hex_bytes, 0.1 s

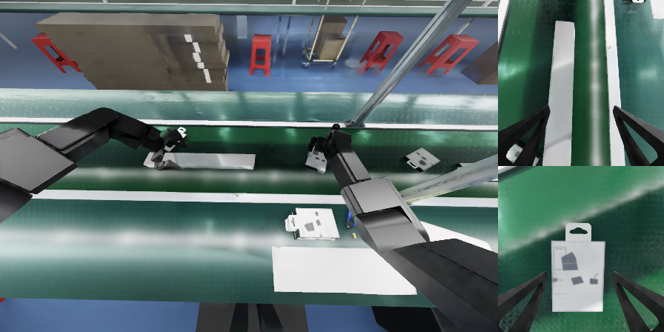R 352 546 396, 15 93 32, 91 -1 -41, 99. L -253 452 303, 58 82 0, 0 0 -100, 98. Base. Camera 590, 0 86 51, 100 0 0

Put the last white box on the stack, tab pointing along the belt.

800800800800800800000800800800800800800000800800800
